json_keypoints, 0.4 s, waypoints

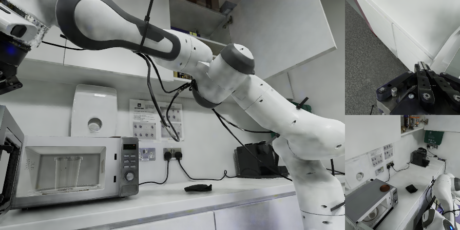R 102 837 258, 44 47 -76, 74 -68 1, 1. Camera -351 599 124, 88 -39 27, -39 -92 -5
{"arm": {"points": [49.0, 780.6, 349.9, 94.8, 843.8, 258.2, 110.0, 829.8, 258.5]}}

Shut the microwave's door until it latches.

{"arm": {"points": [67.5, 718.1, 335.2, 118.7, 782.9, 247.5, 132.9, 768.6, 247.6]}}
